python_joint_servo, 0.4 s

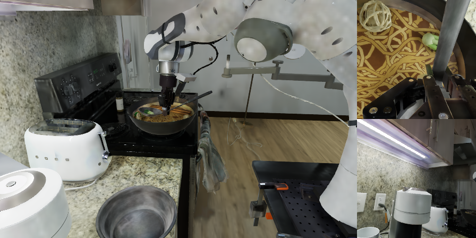R joints 0 52 -54 -84 52 106 -44, 560 -404 119, 7 19 -98, 36 91 20, 19. Camera 462 489 491, 4 -91 -41, -100 -5 0
arm.servo_j([-0.008, 0.902, -0.948, -1.472, 0.904, 1.859, -0.772])
arm.gripper.move(0.019)

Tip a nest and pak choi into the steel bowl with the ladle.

arm.servo_j([0.080, 0.883, -1.045, -1.461, 0.889, 1.820, -0.351])
arm.gripper.move(0.000)
